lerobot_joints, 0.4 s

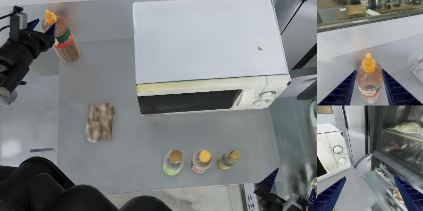R joints 10 -20 5 -136 -9 39 -82, 441 -220 243, 96 15 -24, 16 -99 4, 103. L joints 46 63 30 -108 4 14 15, 332 650 263, 85 40 -34, 42 -91 -1, 55. Camera 138 9 1124, 24 21 -95, 66 -76 0
{"right_j1.pos": 10.3, "right_j2.pos": -19.9, "right_j3.pos": 5.2, "right_j4.pos": -135.9, "right_j5.pos": -8.9, "right_j6.pos": 39.2, "right_j7.pos": -82.1, "right_grip.pos": 100, "left_j1.pos": 46.3, "left_j2.pos": 63.0, "left_j3.pos": 30.4, "left_j4.pos": -108.0, "left_j5.pos": 3.8, "left_j6.pos": 13.6, "left_j7.pos": 15.4, "left_grip.pos": 53}

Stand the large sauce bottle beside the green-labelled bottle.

{"right_j1.pos": 10.3, "right_j2.pos": -19.9, "right_j3.pos": 5.2, "right_j4.pos": -135.9, "right_j5.pos": -8.9, "right_j6.pos": 39.2, "right_j7.pos": -82.1, "right_grip.pos": 100, "left_j1.pos": 38.5, "left_j2.pos": 66.3, "left_j3.pos": 24.8, "left_j4.pos": -101.0, "left_j5.pos": 4.0, "left_j6.pos": 12.9, "left_j7.pos": 15.1, "left_grip.pos": 53}
